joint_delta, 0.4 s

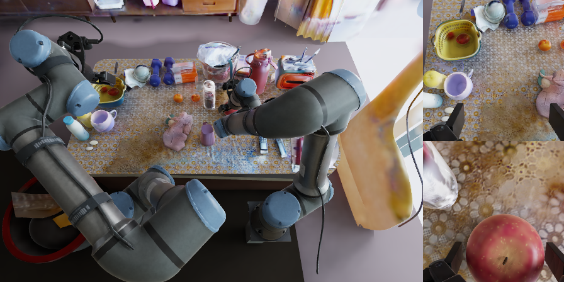R joints -61 -109 -126 -12 88 6, 553 -141 31, 35 14 -93, 37 -93 0, 87. L joints -45 -53 -111 -84 70 41, 375 337 418, 49 0 -87, -2 -100 -2, 88. Camera -183 -45 1019, 49 0 -87, 0 -100 0

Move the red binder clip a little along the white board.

R508594496408494516486
